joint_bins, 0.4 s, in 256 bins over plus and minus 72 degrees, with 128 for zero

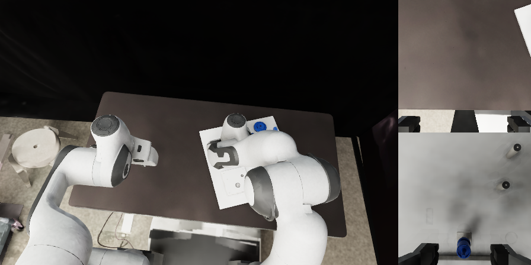R joints 9 30 6 -127 -8 157 47, 525 -101 45, 1 0 -100, 33 -94 0, 47. L joints -1 -38 1 -159 0 121 46, 332 253 310, 1 0 -100, -1 -100 0, 78. Camera 40 1 1189, 44 3 -90, 10 -100 1

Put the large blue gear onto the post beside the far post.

120 128 128 135 129 121 119 154 128 128 128 128 128 128 128 255
